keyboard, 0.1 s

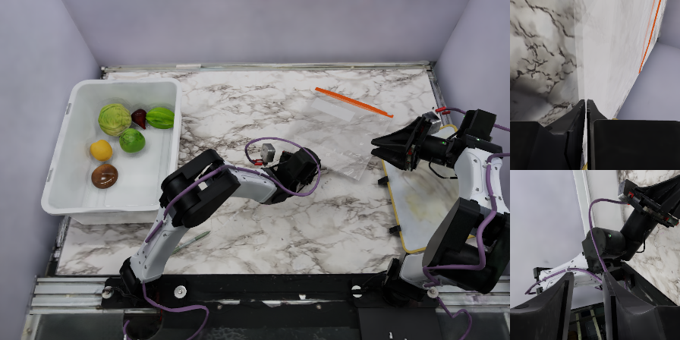R 274 729 478, -81 25 53, 19 97 -16, 30. L 154 934 560, 32 54 78, 21 -84 50, 4. Camera 970, -1 87 50, 100 2 0

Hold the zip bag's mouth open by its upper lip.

R> x1 L> a4 r10 s1 i1 x4
